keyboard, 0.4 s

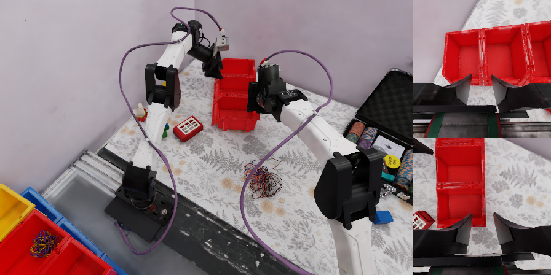R 190 594 564, 4 64 77, 100 0 -5, 52. L 62 607 776, 85 53 1, -7 13 -99, 53. Camera 706, 0 81 58, 100 0 0

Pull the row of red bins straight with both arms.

L> x1
